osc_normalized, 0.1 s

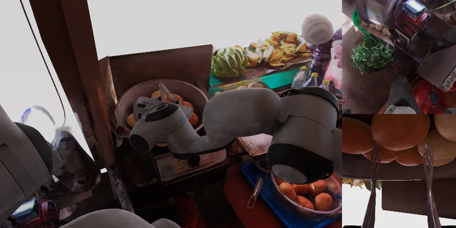R 597 117 270, 85 -49 -19, 50 87 1, 60. L 154 512 408, 0 -1 -100, 75 -66 0, 78. Camera -242 279 983, 72 -15 -67, -20 -98 0

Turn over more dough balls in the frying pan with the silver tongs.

[0.073, 0.005, 0.054, 0.029, 0.045, 0.045, -0.52, 0.000, 0.000, 0.000, 0.000, 0.000, 0.000, -1.00]
